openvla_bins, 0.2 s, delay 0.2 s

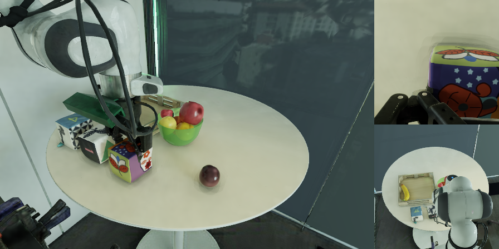R -149 77 528, -4 87 48, -84 -29 46, 71. Camera 387, 3 -87 -49

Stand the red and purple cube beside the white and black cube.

128 128 128 128 128 128 87
